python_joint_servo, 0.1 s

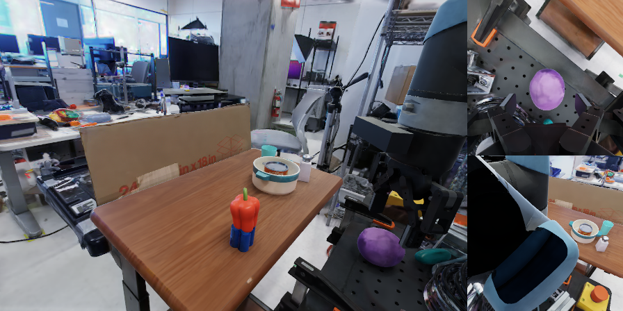R joints -201 -93 144 -142 -90 -60, 349 9 88, 0 -1 -100, 64 -77 0, 76. Camera 354 406 300, 59 -71 -37, -75 -66 8
arm.servo_j([-3.506, -1.615, 2.519, -2.473, -1.576, -1.056])
arm.gripper.move(0.076)

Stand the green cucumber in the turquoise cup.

arm.servo_j([-3.508, -1.590, 2.487, -2.410, -1.606, -1.084])
